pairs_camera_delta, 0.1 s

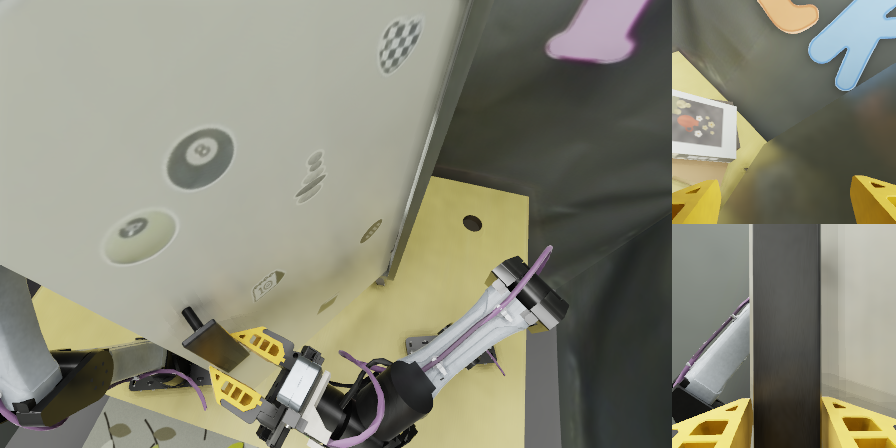R -113 140 387, -80 -57 -16, 46 -77 43, 30. L -349 -159 535, 4 -61 79, 75 -51 -43, 63. Camera 889, 0 -50 -86

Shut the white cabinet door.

R: position x=-30 y=-26 z=+15 rotation rx=-0.4 ry=+4.7 rz=+6.0 grip=-30 | L: position x=+0 y=+0 z=+0 rotation rx=+0.1 ry=+0.0 rz=+0.0 grip=+1
